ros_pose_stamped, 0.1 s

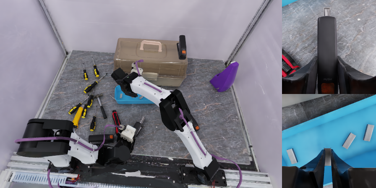R 410 51 51, 59 -16 -79, -25 -97 0, 11. L 158 33 48, 86 -40 -32, -43 -90 -1, 29. Camera -127 -19 854, 55 3 -83, 7 -100 1
right_pose: {position: {x: 0.4102, y: 0.0509, z: 0.0511}, orientation: {x: 0.938, y: -0.119, z: 0.322, w: 0.043}}
right_gripper: {position: 0.0110}
left_pose: {position: {x: 0.1577, y: 0.0334, z: 0.0477}, orientation: {x: 0.792, y: -0.181, z: 0.570, w: 0.124}}
left_gripper: {position: 0.0290}

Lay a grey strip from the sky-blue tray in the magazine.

right_pose: {position: {x: 0.4113, y: 0.0482, z: 0.0498}, orientation: {x: 0.936, y: -0.120, z: 0.326, w: 0.050}}
right_gripper: {position: 0.0000}
left_pose: {position: {x: 0.1577, y: 0.0332, z: 0.0477}, orientation: {x: 0.792, y: -0.181, z: 0.570, w: 0.124}}
left_gripper: {position: 0.0000}
